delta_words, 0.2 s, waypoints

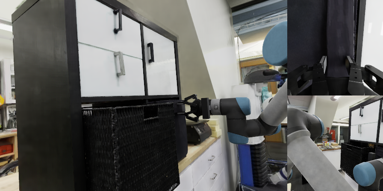R 188 48 888, -81 0 59, 0 -100 0, 38. Camera 370, 0 -4 100, 100 7 0

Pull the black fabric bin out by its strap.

R right 39 up 4 near 30 tipaway 0 close 32
